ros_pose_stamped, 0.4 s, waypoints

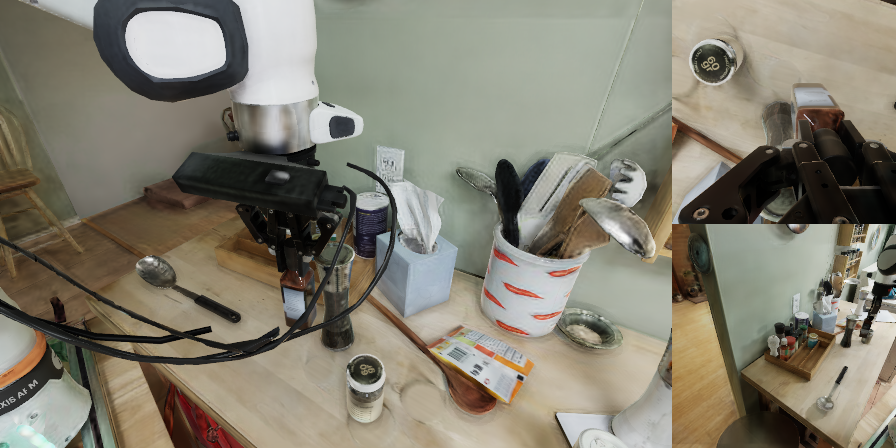R 361 -231 223, 1 3 -100, -50 87 3, 27. Camera 179 -553 500, 54 67 -51, 77 -64 -3
pose: {position: {x: 0.3609, y: -0.2308, z: 0.2227}, orientation: {x: -0.257, y: 0.966, z: 0.015, w: 0.007}}
gripper: {position: 0.0267}

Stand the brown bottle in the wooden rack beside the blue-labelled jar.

pose: {position: {x: 0.3865, y: -0.1059, z: 0.2412}, orientation: {x: -0.217, y: 0.976, z: 0.000, w: -0.001}}
gripper: {position: 0.0000}
